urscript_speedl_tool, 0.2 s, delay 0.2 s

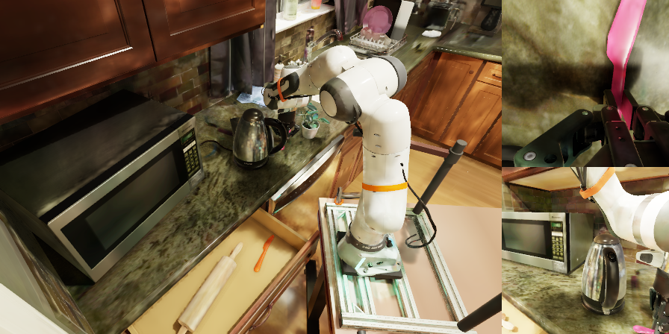R 153 827 1050, -1 100 -6, 97 0 -24, 13. Camera 843, 0 69 72, 100 0 0

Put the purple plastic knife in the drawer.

speedl(in_tool([-0.109, 0.075, -0.067, 0.15, -0.14, -0.08]), a=5)
rq_move(254)
